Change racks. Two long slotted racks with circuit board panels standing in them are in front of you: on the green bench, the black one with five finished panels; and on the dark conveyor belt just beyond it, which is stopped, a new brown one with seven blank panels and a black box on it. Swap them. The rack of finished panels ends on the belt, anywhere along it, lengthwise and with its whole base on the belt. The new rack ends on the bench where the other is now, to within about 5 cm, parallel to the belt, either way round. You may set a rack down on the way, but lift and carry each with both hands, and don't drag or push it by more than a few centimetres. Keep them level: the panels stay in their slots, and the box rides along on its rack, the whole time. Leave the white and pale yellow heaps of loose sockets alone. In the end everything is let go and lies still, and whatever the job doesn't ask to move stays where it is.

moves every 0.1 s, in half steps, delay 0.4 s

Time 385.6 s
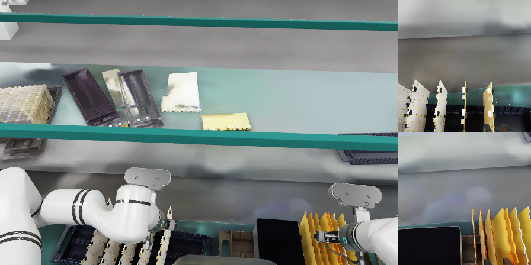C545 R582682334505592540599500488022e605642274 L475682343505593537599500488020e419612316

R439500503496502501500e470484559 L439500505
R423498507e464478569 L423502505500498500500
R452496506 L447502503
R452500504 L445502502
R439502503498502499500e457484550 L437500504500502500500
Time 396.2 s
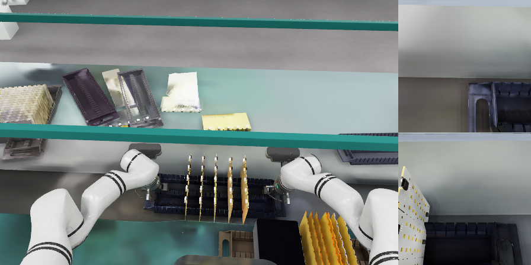C545 R565715388502593537600499496003e583621312 L465715392502593538600499497003e437628317

R502502500500500500520 L501502498499500502519
R504502499500500500515 L501502496500500500515
R504502499 L497504495
L493504496
L496502499
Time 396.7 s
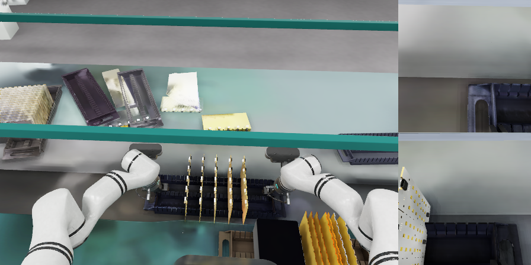C545 R565715389502593538600500497020e582621311 L466715392502592538600500497018e437628317

hold
R500474500 L502474500
R500448500 L502448500
R532448504 L502450483
R561462505504500499500 L503464464504500501500
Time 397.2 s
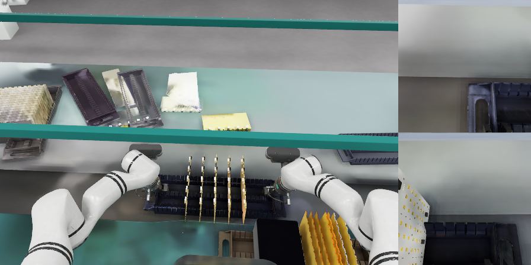C545 R565715388502593538600499497022e584620311 L465715392501593538600500497021e436628317

R566476502 L498480459
R566490502504502499500 L494494458502500501500
R569502503 L500504451504500501500
R578508499504502499500 L502510444504500501500
R552504501 L499506463
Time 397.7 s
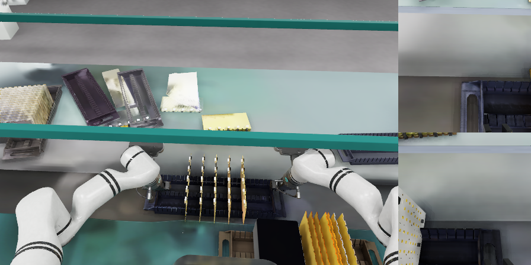C545 R572706389501592539600500497022e590616310 L468705387502592539600499497021e430626316

R551504499502502501500 L499506463502500501500
R561504503504502501500 L505504453506500500500
R581506500504504499500 L508508442
R551504499 L503506462
R549504498502502501500 L510504465502502501500e501526479
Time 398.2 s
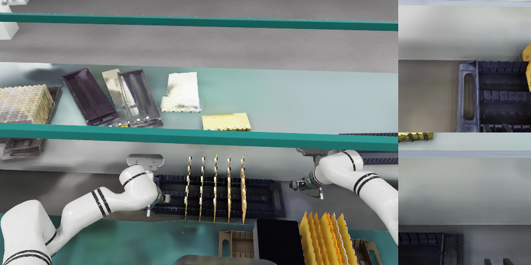C545 R587706390501591542600500498022e597617305 L469705375502590543600500497021e424631311

R559506497504500501500 L518504456e504532476
R577508493504504499500 L527508444501500498500
R550504496 L515504463
R544502487 L519502468
R553502474502502501500 L528498464
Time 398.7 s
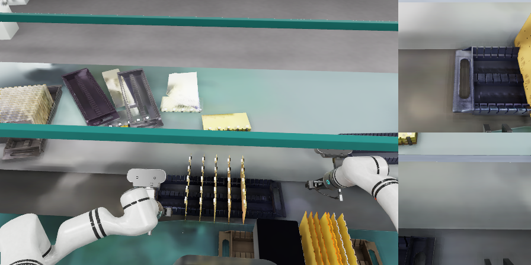C545 R602707390501589545600500498022e600618303 L471706365502589546600500496021e422635307

R573502463e532510465 L542498454
R549500475 L528498472502502500500
R534500463 L531496476
R531498445 L538496472
R548496430 L555494465498502499500
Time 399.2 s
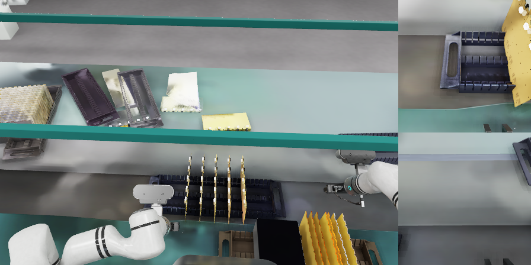C545 R618707386502588547600500496022e605619297 L478706353502589546600500496021e426641304

R536496454 L536496479e531492517
R521494453498502499500 L535494485e533488523
R510492440496500501500 L543492483499502502500
R518492423493500498500 L558492475496502501500
R515494447 L541494481
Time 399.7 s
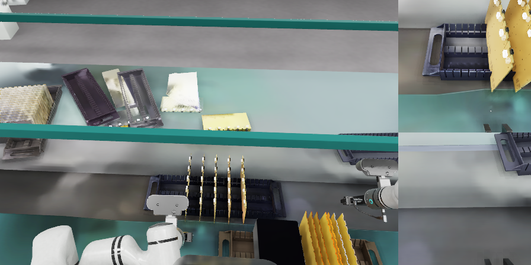C545 R627707374502588547600500496022e614619286 L488706346503589546600499496021e435643305

R510494448 L539494484496502499500e535484516
R504492435496500499500 L545494482e544480520
R511492423494500500500 L557490480496502501500
R510494448 L539494482
R507494447496502499500 L539494484
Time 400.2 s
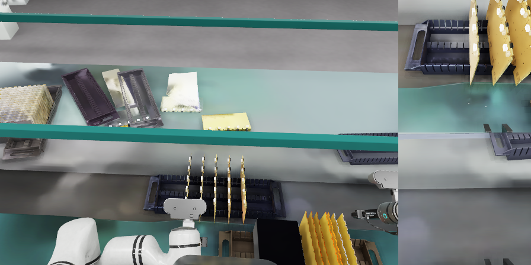C545 R627705361502589545600500495022e621615274 L497704342502590544600500496021e446641309

R503490437 L545494480496500499500e544476512
R509492430496502499500 L554492478e547470513
R509496446 L540492488
R504494460496502499500e502492468 L534494487498502500500
R503494462e500494469 L531496486
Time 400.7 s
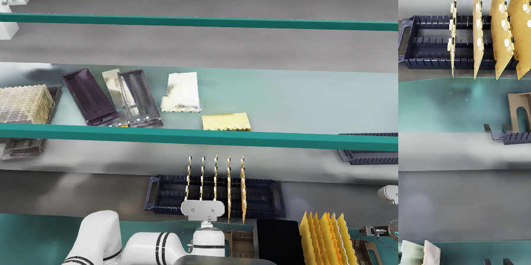C545 R627703347501591542600501496022e624610263 L507703338501591542600500496021e455638311

R502498460 L528496487498502499500e524470513
R504498466 L522498488e517464516
R504496476498500499500 L516494498
R503498481 L514496497
R500498484 L513498495498500500500
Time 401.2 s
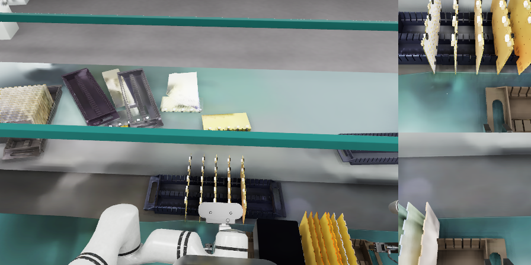C545 R628701333502592539600500495022e625606253 L517701334502592539600500495021e465633312

R500498484 L513500493e515472511
R502498485 L513498493e514466513
R502498483 L512494499
R501498489 L508498500
R501500496 L505500497
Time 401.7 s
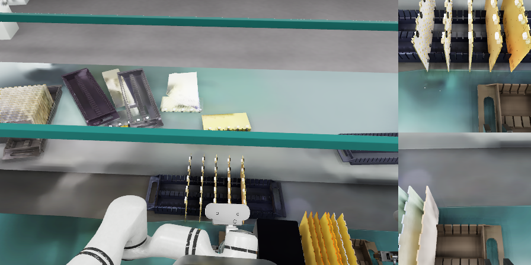C545 R628700329503592538600499495022e625603249 L520701333502592539600500496021e468628314

L503500497e501488506
Le500488506
hold
hold
hold
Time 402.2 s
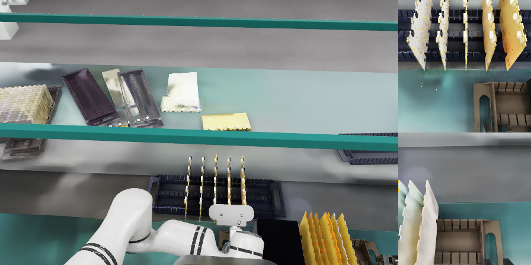C545 R628700327503592538600499494022e625602248 L522700332502592539600500495021e470625315

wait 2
R494512510498500500500 L507514511498500500500
R488524519 L514526521
R482542525 L518542520498502499500
R483550521 L516548515e511500495
R485536514 L508534508e510492499
R492524510 L507524502
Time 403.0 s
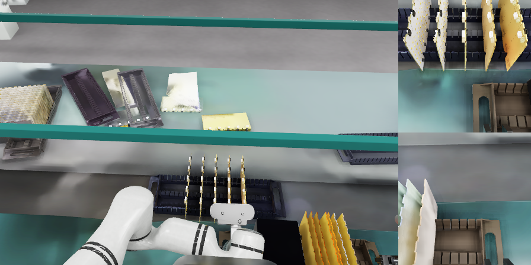C545 R628702328503593537600499494022e625604249 L523702334502592538600500495021e471624315

R498526507 L502526501
R497524503498500500488 L501524498498500500488
R497516503500500502488 L501516498498500500488e509490502
R499508502500500502483 L501508498500500500483e507486504
R498504500500502500489 L502498501502502500489
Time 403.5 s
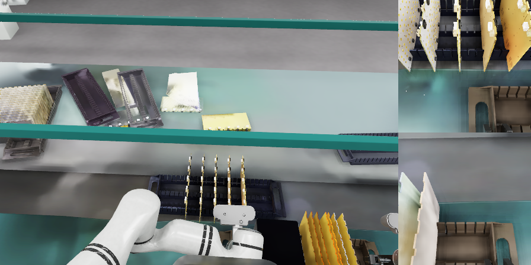C545 R626712331503593537600499494022e625611253 L525712337502593538600500494021e472624314

hold
hold
L499498504
L499498504
R498494500 L499492504
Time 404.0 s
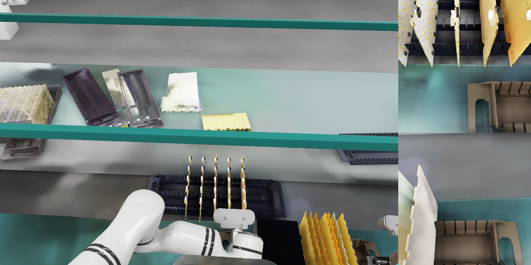C545 R626714331503593537600500493003e624614254 L525714337502593537600500494003e473624314

R498488500 L499486504
R500474500 L501474504
R500462502 L503462503
R502474501 L503474505e502472510
R502490501 L503490505e503480505
L503496503
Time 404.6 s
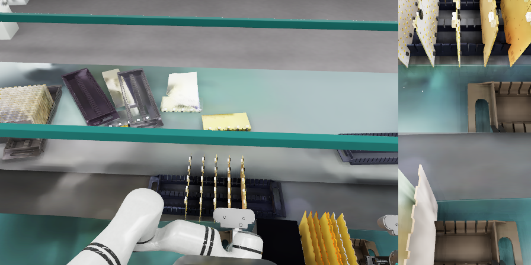C545 R625713331503593537600500494003e624613254 L525713336502593537600500494003e473623314

L503498503
L503498503
L503498503
L501498504
hold
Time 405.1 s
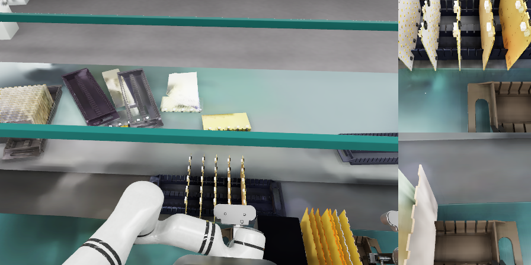C545 R625709331503593537600499494003e625610253 L525709337502593537600500494003e473619316

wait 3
R485498500 L486498501
R471498499 L473498501
R449498501 L449498501
R433496503 L432496501
R437496505 L437496504
R437496505 L437498504
R431498503 L432500499
R427500504 L428502500
R427500504500496502498 L428500500
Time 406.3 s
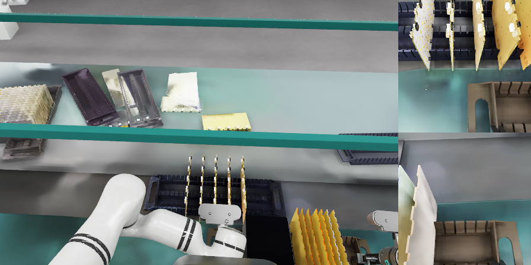C545 R615708331503593536600500492003e625611254 L515708337503593537600500493003e463618320

R424500503 L425500498
R428500502e483548521 L429500497498496500498
R429498504e479552524 L429502497
R424500503 L425502498e422510485
R426500502 L427500498e423512480
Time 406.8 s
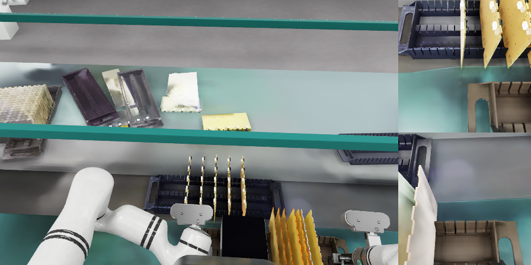C545 R598708330503593536600500493003e623617258 L498708336503593537600500493003e448618322

R426498502 L427502496
R424498503 L425502498
R426498502 L427502498
R424498503 L425500498e424500461
R422498503e444552541 L423500497e420500452
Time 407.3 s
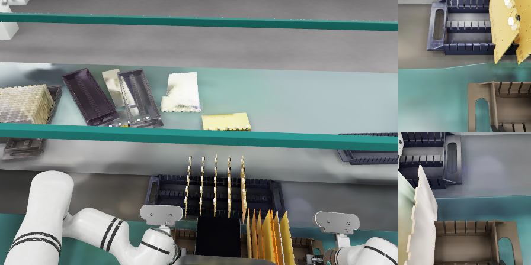C545 R579708330503593536600500493003e616629266 L479708335503593537600499494003e428617318

R424498503e441548537 L424502494
R424500501 L425502496
R422498503 L423502499
R427498504 L427500498e441480445
R425498505502496500498 L425500498e446478441
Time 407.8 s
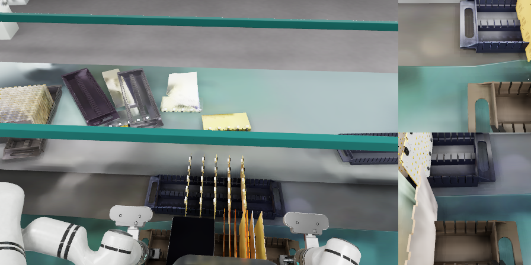C545 R561708329503593536600500493003e605640277 L461708335503593537600499494003e409614309

R423498505 L423502499
R425498505 L426502500
R427498504 L426502502
R423500505 L424502503
R425500506 L427500504
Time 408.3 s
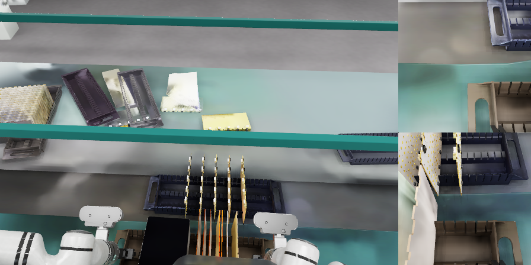C545 R543708330503593537600499494003e590646287 L443708335503593537600499494003e396607297

R426498508e442482541 L427502506e481472459
R427498512e443474545 L428502508e484474463
R430498516 L429502505500494500498
R429500512 L430502507
R435500510e447474528 L436502508
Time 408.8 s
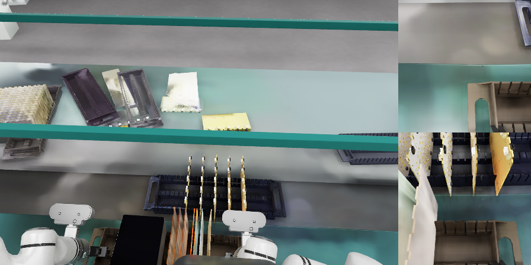C545 R527708332503593537600500494003e574648294 L427708337503593537600500493003e390597288

R443498510e456468530 L445500510
R457498511 L457500511
R469506508 L469508510
R476514504 L479514505e494518491
R482514502e490476519 L484514504e493522487
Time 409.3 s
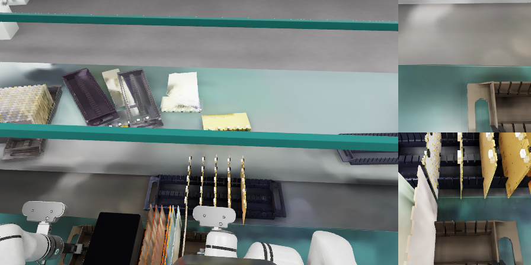C545 R510708335502593536600500494003e560642302 L409708339502593537600500494003e388591283

R485512500e494470524 L486516495498494499498
R489508505 L489514499
R491508504 L490512502
R492506502 L494508501
R496508501e498478515 L498510500
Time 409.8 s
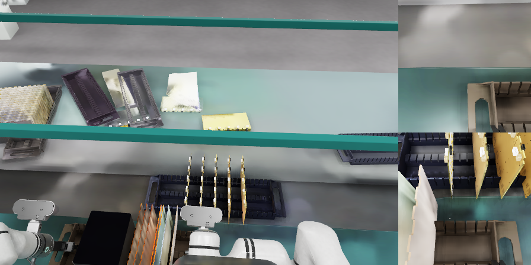C545 R504711336502593536600500494003e555638305 L404711341501593537600501495003e387592282

R498510500e501474518 L499512502e495520489
R500504502 L502508500e495518489
L499504496
L500502498
hold
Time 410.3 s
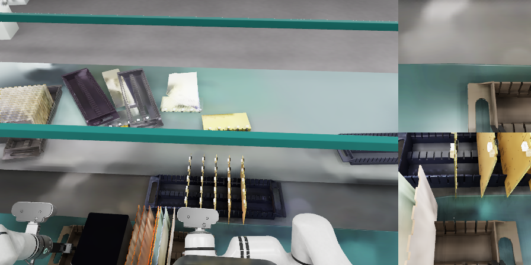C545 R502713336502593537600500494003e553635307 L402713341501593537600501494003e387594282

hold
hold
R500500500500498500520 L500500500500500498520
R500500500500498500520 L500500502500500498520
R500500502500500500515 L502500500500500500515
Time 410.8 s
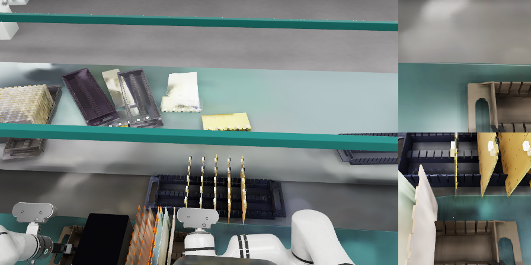C545 R502713337502593537600500495003e553634308 L402714341501593537600501495003e387595281

L505504495
L504506491
L501504496
hold
R500474498 L502474501
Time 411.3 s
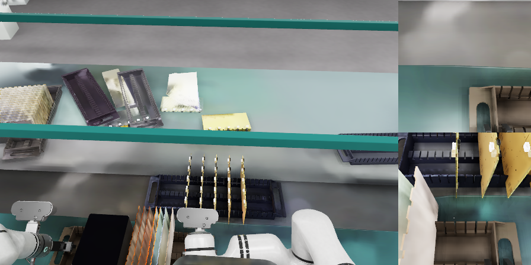C545 R503713337502593537600499496022e553634308 L402713342501593538600500496021e387595282

R500448500 L502446501
R520426507500500500540 L491434504500500500540
R539416509500502500540 L484434504500498500540
R559438514502502500530e551460524 L480440509502498500530e505456478
R567464514502500500511e562472515 L475452508502500501512e499472473
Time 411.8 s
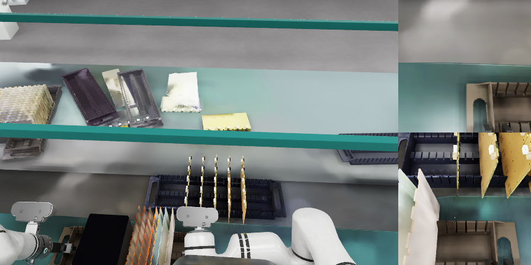C545 R502710336502593537600500496022e554632309 L403711341502593537600500495021e387592281

R569476513 L469468493498494500500
R546484509 L478480493
R537488507 L481484499
R534488506 L481486497
R536488505 L481486499
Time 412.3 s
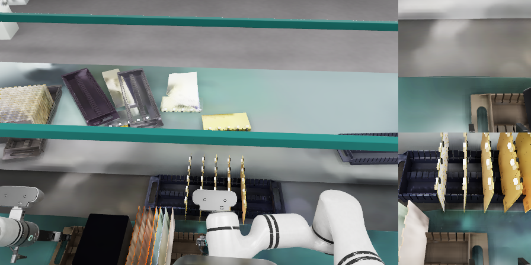C545 R515694338501593537600500496064e565624313 L399696341502593537600500494063e389580278

R530490503 L485488498
R524492504 L487492497
R519494503 L489494497
R517496502 L489494497
R517496502 L489494499
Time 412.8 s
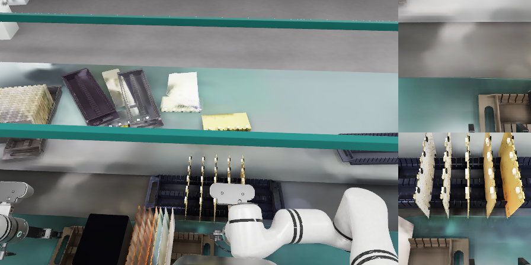C545 R522691340501593537600500496064e573623313 L395692342502593537600500495063e389577275

R517496502 L489494499
R517496502 L491494498
R511498501 L493496498
R504498501 L497500497
hold
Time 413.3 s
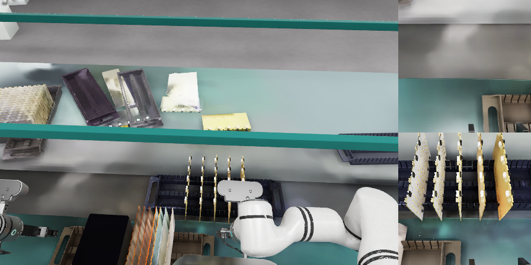C545 R526690340501593537600500496064e577622313 L393690342502593537600500495063e389577274

hold
hold
hold
hold
hold
